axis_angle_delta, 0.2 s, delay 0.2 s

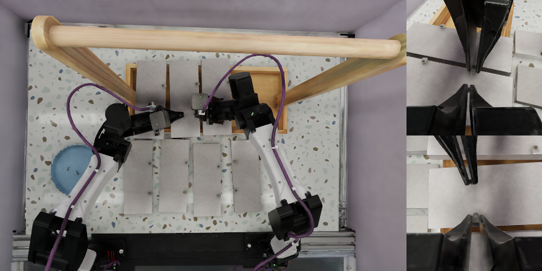R 452 -47 98, 1 85 -53, 100 -3 -4, 9. L 446 7 120, 24 -95 -19, -97 -24 2, 5. Camera 378 -20 900, 1 -6 -100, -2 -100 5

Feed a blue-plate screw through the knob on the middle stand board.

right position: 0.0 0.5 -0.9; rotation: 0.63 -0.53 0.57 1.1; gripper: 0.4
left gripper: 0.0
